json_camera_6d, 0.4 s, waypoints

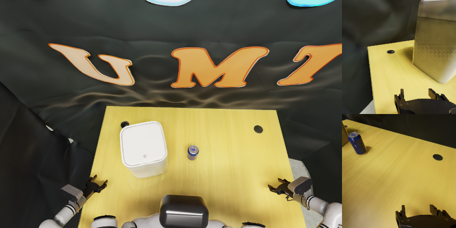R 550 367 1043, -24 -4 97, 88 -42 20, 64. L -383 358 1073, 35 -37 86, 91 34 -22, 64. Camera 1216, -1 -49 -87
{"right": {"position": [0.550, 0.367, 1.043], "rotation": [-0.400, -0.906, -0.140, 0.884, -0.421, 0.203], "gripper": 0.064}, "left": {"position": [-0.383, 0.358, 1.073], "rotation": [0.209, -0.868, -0.450, 0.915, 0.336, -0.224], "gripper": 0.064}}

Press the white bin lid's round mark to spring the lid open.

{"right": {"position": [0.550, 0.367, 1.043], "rotation": [-0.400, -0.906, -0.140, 0.884, -0.421, 0.203], "gripper": 0.064}, "left": {"position": [-0.378, 0.340, 1.048], "rotation": [0.224, -0.865, -0.448, 0.904, 0.356, -0.236], "gripper": 0.009}}
